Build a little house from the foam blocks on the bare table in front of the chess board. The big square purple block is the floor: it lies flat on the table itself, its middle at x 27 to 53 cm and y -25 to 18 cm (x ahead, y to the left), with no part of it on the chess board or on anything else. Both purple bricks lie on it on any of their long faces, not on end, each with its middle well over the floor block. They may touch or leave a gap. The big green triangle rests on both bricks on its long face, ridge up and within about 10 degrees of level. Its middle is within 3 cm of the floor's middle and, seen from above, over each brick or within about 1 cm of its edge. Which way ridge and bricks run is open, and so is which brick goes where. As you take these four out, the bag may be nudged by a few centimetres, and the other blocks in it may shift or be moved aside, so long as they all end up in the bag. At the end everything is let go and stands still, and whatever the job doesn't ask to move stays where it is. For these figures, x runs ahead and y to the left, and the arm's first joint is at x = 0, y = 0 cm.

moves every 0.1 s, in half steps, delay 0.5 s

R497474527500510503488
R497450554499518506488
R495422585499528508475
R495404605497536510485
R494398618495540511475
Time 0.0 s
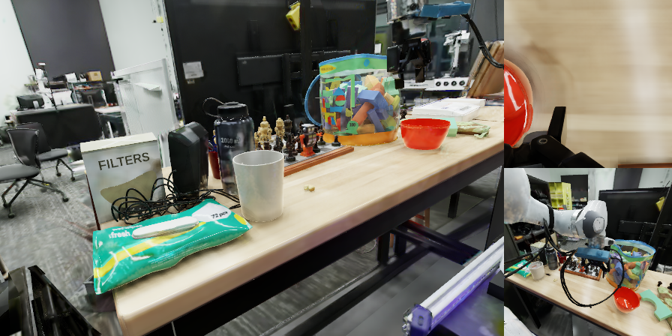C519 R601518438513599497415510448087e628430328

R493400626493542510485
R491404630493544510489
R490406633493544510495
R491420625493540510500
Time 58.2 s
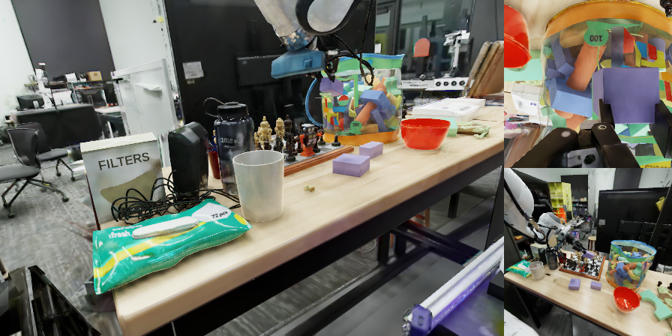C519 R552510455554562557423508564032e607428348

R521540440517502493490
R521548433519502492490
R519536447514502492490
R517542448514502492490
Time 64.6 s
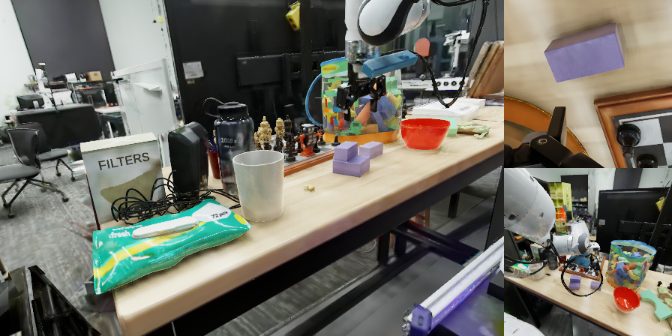C519 R577536454509598519408516463088e624428344

R526472496483474507500
R518480497489480505500
R508486497495486504500
R499492498498490504500
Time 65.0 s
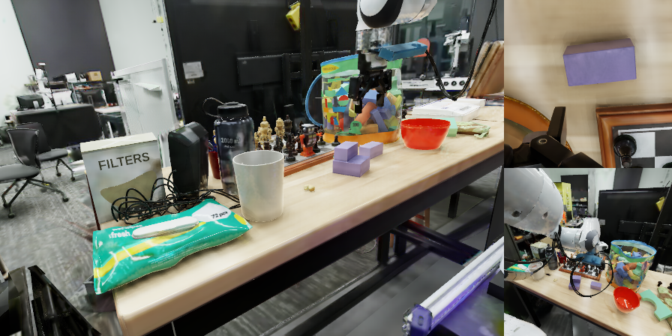C519 R582533453504600508415508448088e626428345

R496494498500494503500
R499494498500494503500
R499494498
R500494500
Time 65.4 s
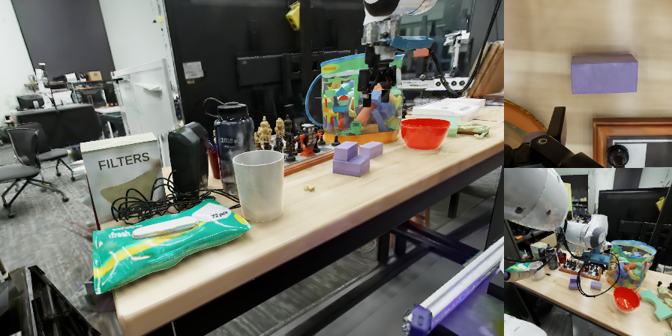C519 R586530453502600502419502441088e628428345

R500494497
R500496497
hold
hold
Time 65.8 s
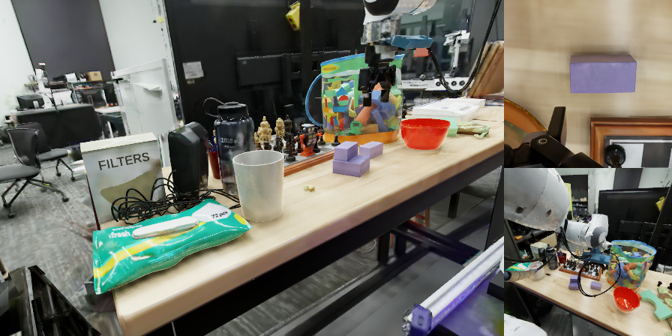C519 R586530453501600502420502440088e628428345

hold
hold
hold
R501532504
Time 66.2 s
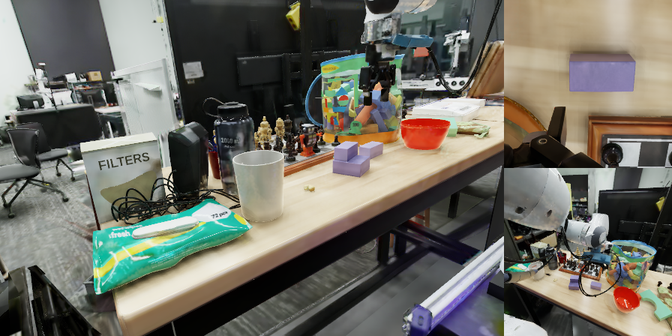C519 R586529453500600502421501438088e629428345

R500562510
R500578517
R499596526500500500500
R497604530
R498600531
R499600530
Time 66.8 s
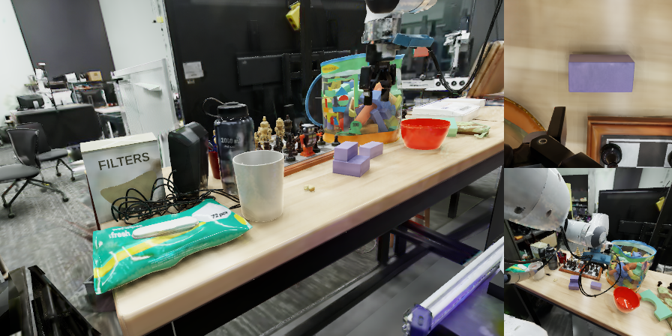C519 R586531452500600501421501438088e628428346

R498598528
R499590523
R500582520
R500568517
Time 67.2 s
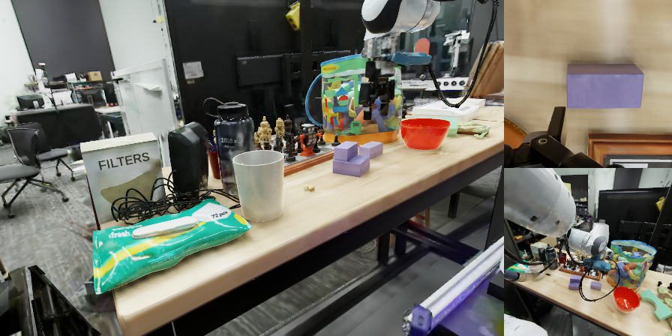C519 R586543454500600499421499438088e624428352

R501558514
R501548514
R499542513
R501536512
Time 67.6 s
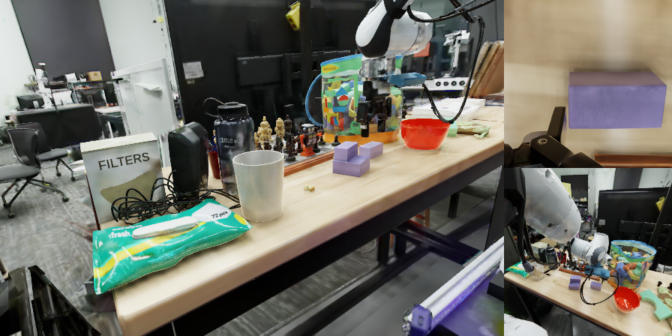C519 R586555455500600499421499438088e618429359

R501532512
R500526510
R500520510
R500516510
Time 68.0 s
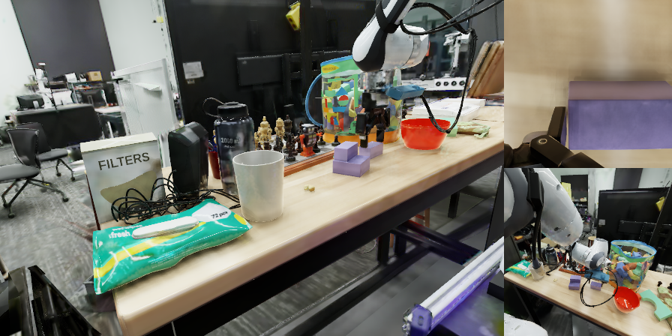C519 R586562456500600499421500438088e614430363

R500514510
R500512510503500500460
R500512507502500499460
R501508504502500499460
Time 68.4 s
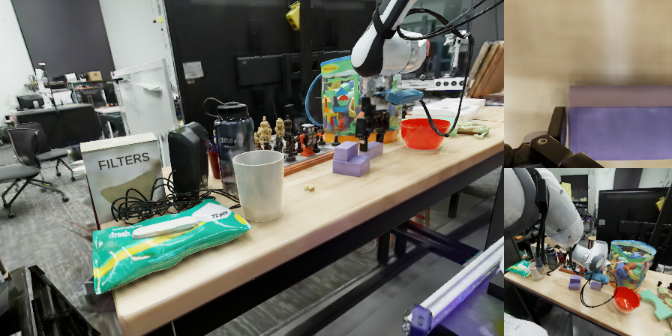C519 R586564456500600499421500438088e612430365

R501504504502500499460
R501504502500500500460
R501504502499500498460
R500480497499500498460
